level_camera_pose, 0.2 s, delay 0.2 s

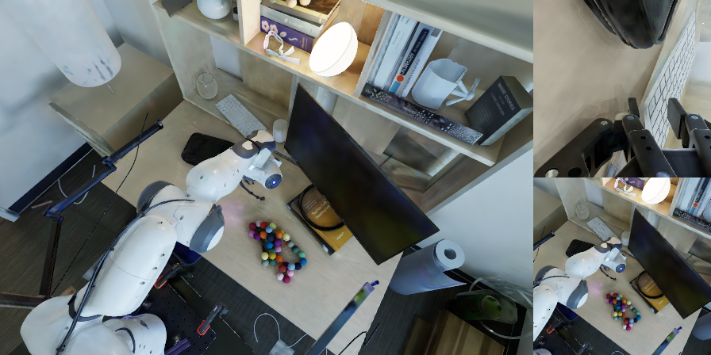R -76 1064 730, -31 46 83, -16 -89 43, 32. Camera 1076, 0 89 45, 100 0 0
R481766432469546583484411543032

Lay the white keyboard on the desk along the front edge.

R481767437471545584485411543032
